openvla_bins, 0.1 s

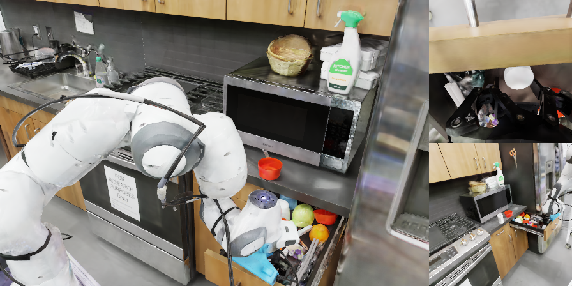R 169 401 1047, 14 77 62, -76 -32 57, 64. Camera 736, 0 -88 -48

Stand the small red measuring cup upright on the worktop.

128 120 124 128 128 128 184
